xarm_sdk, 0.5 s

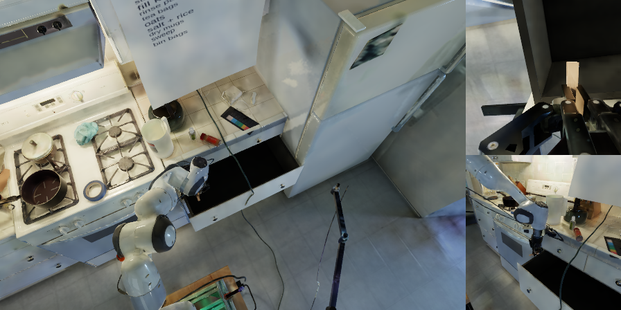R 531 -312 -112, -2 16 -99, -14 -98 -16, 10. Camera -61 -250 1436, 42 -20 -89, -43 -90 0
arm.set_servo_cartesian([531.1, -312.1, -112.5, -171.0, 2.2, -8.1])
arm.set_gripper_position(96)

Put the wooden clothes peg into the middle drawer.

arm.set_servo_cartesian([547.3, -323.4, -205.9, -172.2, 1.7, -7.9])
arm.set_gripper_position(0)
